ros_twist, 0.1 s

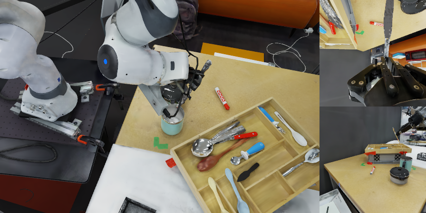R 539 24 294, 62 48 -62, -61 79 0, 15. Camera 472 -446 846, -6 52 -85, 99 12 0

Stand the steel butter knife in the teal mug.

twist: {linear: {x: -0.021, y: -0.017, z: -0.086}, angular: {x: 0.00, y: 0.00, z: 0.00}}
gripper: {position: 0.000}
